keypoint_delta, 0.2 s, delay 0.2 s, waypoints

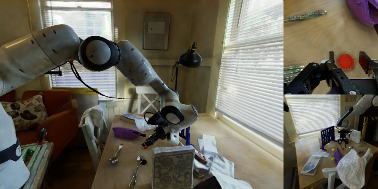R 30 452 715, -64 69 32, 45 1 89, 48. Camera 484, 0 22 97, 100 -1 0

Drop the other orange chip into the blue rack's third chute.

R497514504503503498503502499
